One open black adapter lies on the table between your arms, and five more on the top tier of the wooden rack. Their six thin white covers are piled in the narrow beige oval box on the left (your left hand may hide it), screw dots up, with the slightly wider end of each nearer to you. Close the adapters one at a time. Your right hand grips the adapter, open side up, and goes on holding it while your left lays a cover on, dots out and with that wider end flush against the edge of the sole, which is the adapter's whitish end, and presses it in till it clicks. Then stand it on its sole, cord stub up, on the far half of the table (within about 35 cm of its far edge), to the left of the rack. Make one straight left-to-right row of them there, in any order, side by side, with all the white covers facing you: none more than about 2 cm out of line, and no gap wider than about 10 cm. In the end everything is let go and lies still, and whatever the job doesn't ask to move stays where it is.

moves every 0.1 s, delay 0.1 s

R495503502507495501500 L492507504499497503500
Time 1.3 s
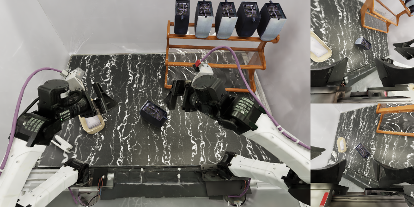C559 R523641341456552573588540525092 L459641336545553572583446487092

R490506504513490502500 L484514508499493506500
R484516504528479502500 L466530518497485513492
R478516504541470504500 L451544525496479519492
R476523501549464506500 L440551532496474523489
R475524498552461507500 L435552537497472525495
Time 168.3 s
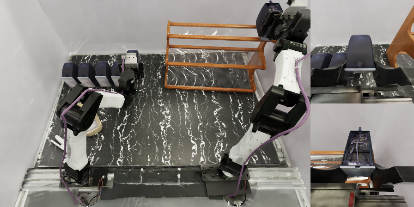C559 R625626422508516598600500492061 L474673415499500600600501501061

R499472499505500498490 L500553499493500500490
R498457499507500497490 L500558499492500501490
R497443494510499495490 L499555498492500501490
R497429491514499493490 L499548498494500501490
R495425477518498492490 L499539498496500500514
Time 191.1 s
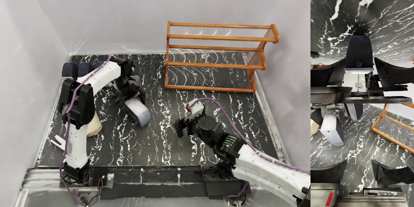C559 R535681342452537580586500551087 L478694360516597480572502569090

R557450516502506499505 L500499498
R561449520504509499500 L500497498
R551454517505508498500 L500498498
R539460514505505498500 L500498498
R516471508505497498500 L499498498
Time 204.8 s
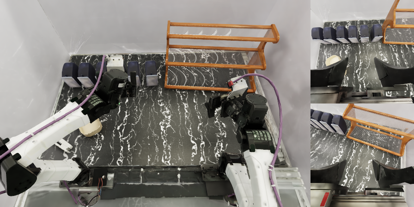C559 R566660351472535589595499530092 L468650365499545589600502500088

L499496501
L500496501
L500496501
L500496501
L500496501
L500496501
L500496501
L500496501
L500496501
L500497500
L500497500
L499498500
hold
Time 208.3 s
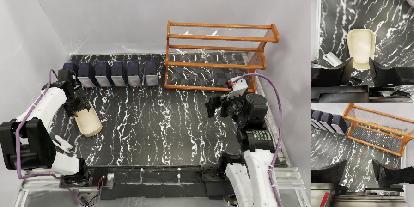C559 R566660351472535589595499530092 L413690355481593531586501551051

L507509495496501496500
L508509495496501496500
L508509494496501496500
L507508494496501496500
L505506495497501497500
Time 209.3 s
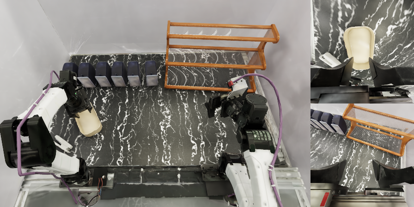C559 R566660351472535589595499530092 L415692354484595529587499550051

hold
hold
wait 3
L499503503
L499506505502499500500
L499515509503498501500
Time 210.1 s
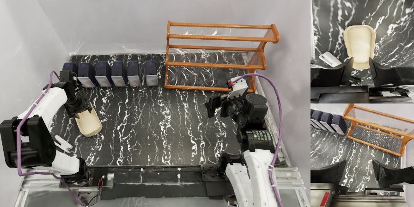C559 R566660351472535589595499530092 L415693354484595528587500550051

L499523512505498501500
L500528511504497501500
L500528509503498501500
L502521510502498501500
L504515511503499501500
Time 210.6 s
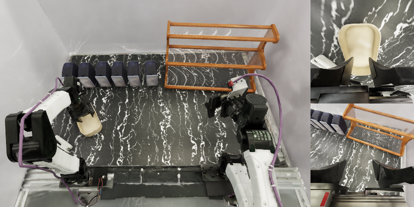C559 R566660351472535589595499530092 L415702353485596525586500552051

L507508513503499501500
L509504513504499502500
L510501513503499502500
L509499513503500502500
L507498513503500502500
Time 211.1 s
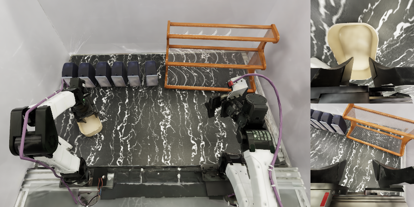C559 R566660351472535589595499530092 L419706354485596524586500552051

L505496514503500502500
L501490512503500502500
L499485509503500502500
L496473503501500502500
L495462496499500502500
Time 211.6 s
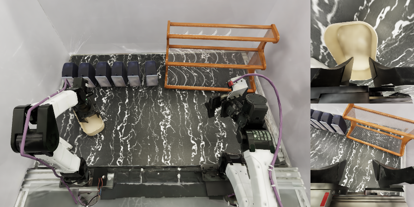C559 R566660351472535589595499530092 L420707354485596523586501551051

L496444503505502503510
L498431511512505504510
L507424509520513507520
L513424504525520510513
L524425497530526512522
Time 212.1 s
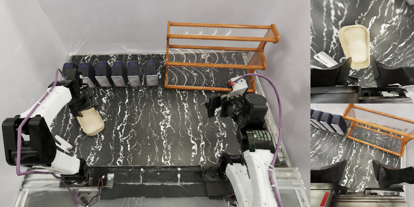C559 R566660351472535589595499530092 L421689356485593533588497547068

L530427495534529513514
L530435493533528513516
L529440495533527513507
L522451500527521511505
L516461503522516509500
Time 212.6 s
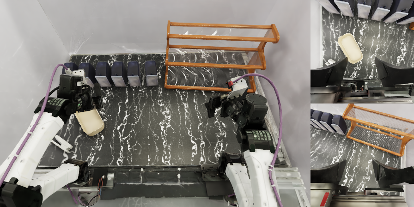C559 R566660351472535589595499530092 L434664351495572570599495512092

L507475507514509506500
L502485508510504505500
L500490508507502503500
L500491508506501502500
L500489508507501502500
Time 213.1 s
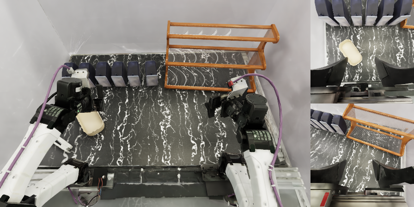C559 R566660351472535589595499530092 L437659350500564577600499502092

L500489508507501502500
L500490507506501501500
L501492505504501501500
L500495502
L500498501
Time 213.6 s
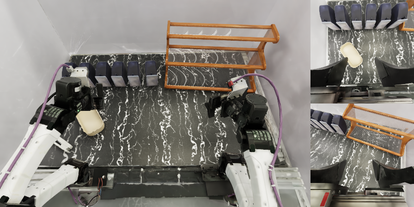C559 R566660351472535589595499530092 L437657352500560580600500500092

hold
hold
hold
hold
hold
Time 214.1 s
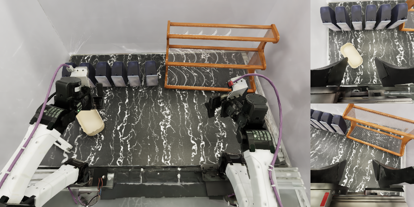C559 R566660351472535589595499530092 L437656352499559580600501500092

hold
hold
hold
hold
hold
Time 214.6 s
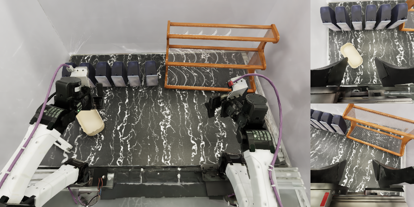C559 R566660351472535589595499530092 L437656352499559580600501500092

hold
hold
hold
hold
hold
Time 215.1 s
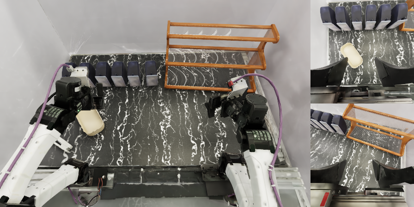C559 R566660351472535589595499530092 L437656352499559580600501500092

done
